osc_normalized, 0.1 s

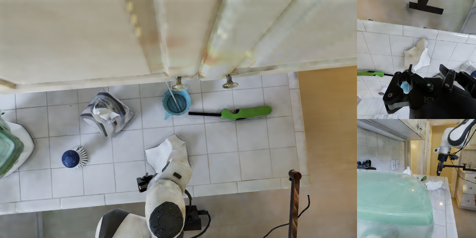R 459 -115 129, 17 5 -99, -13 99 2, 88. Camera 559 -164 1058, 7 -1 -100, -7 -100 1

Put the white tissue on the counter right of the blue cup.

[0.009, -0.012, -0.033, -0.002, -0.004, -0.006, -1.00]
